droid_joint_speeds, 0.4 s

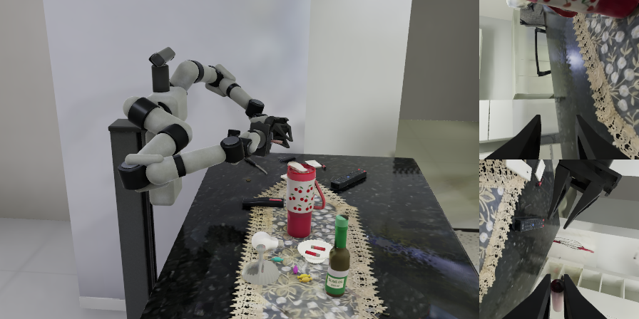R joints 24 78 47 -139 7 -44 -33, 374 -129 273, 38 87 -32, 10 31 95, 9. L joints -52 68 -65 -130 -16 -1 -5, 436 8 224, 54 -78 -33, -36 14 -92, 26. Camera 438 -1755 800, -9 93 -34, 100 10 0

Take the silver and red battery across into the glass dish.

[0.25, 0.02, 0.42, 0.61, 0.29, -0.61, -0.83, 0.94, -0.17, 0.07, 0.02, 0.17, 0.54, 0.68, -0.64, 0.71]
